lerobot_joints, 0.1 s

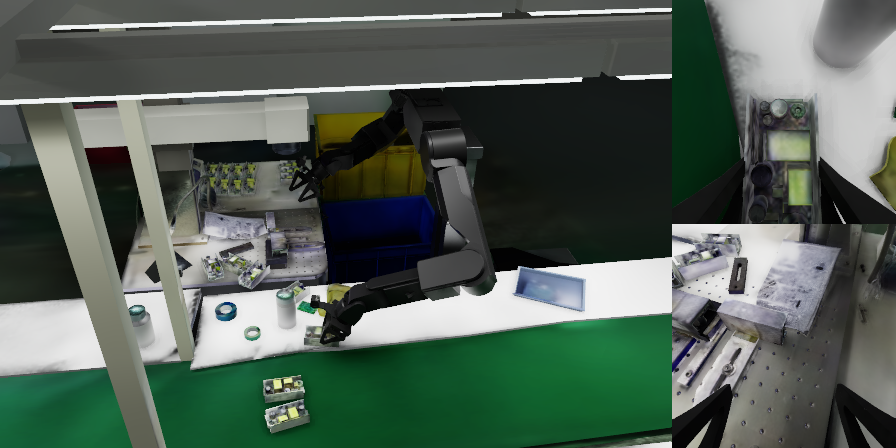R joints -10 43 41 -116 -37 -27 39, 406 -187 102, 76 28 -58, 35 -94 1, 80. L joints -4 -62 -26 93 59 6 -31, 361 423 1, 55 -10 -83, -18 -98 0, 49. Camera 455 1631 1210, -9 -82 -56, -99 10 0
{"right_j1.pos": -10.2, "right_j2.pos": 42.8, "right_j3.pos": 41.3, "right_j4.pos": -116.4, "right_j5.pos": -36.7, "right_j6.pos": -26.9, "right_j7.pos": 38.5, "right_grip.pos": 80, "left_j1.pos": -3.8, "left_j2.pos": -61.5, "left_j3.pos": -26.2, "left_j4.pos": 93.2, "left_j5.pos": 59.3, "left_j6.pos": 5.6, "left_j7.pos": -30.8, "left_grip.pos": 49}

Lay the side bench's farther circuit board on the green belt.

{"right_j1.pos": -10.2, "right_j2.pos": 42.8, "right_j3.pos": 41.3, "right_j4.pos": -116.4, "right_j5.pos": -36.7, "right_j6.pos": -26.9, "right_j7.pos": 38.5, "right_grip.pos": 80, "left_j1.pos": -4.4, "left_j2.pos": -62.4, "left_j3.pos": -25.7, "left_j4.pos": 94.3, "left_j5.pos": 59.8, "left_j6.pos": 6.0, "left_j7.pos": -31.0, "left_grip.pos": 5}
